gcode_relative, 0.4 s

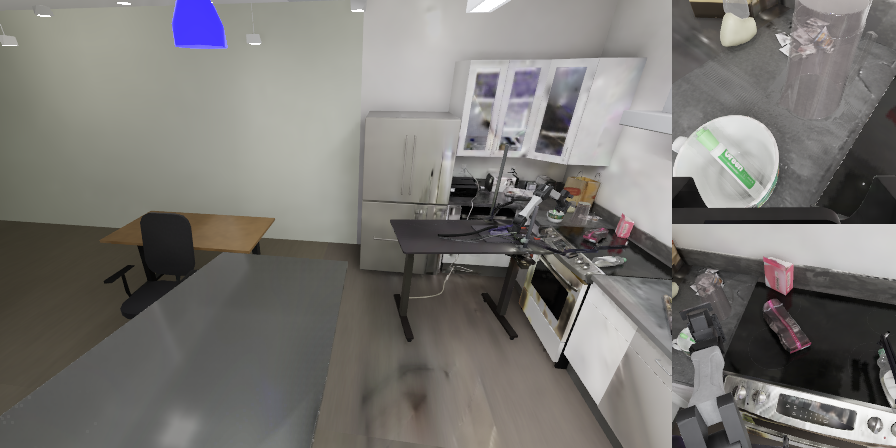R 502 354 117, 62 50 -60, 63 -78 0, 45. Camera -1132 -2548 1230, -13 90 -42, 99 14 0

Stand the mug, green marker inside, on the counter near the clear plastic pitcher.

G91 G1 X0.9 Y0.1 Z-0.4 A-0.1 B0.0 C0.3 S45.8
